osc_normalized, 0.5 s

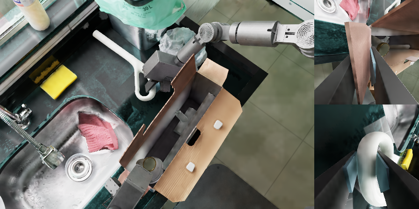R 611 -185 41, 25 54 -81, 60 56 56, 25. L 429 84 216, 16 -46 -87, 6 -88 47, 12. Camera 357 86 940, 21 -25 -94, -76 -65 0

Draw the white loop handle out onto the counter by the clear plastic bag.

[0.013, 0.000, -0.003, 0.000, 0.000, 0.000, 1.00, 0.003, -0.002, -0.004, 0.000, 0.000, 0.000, 0.78]
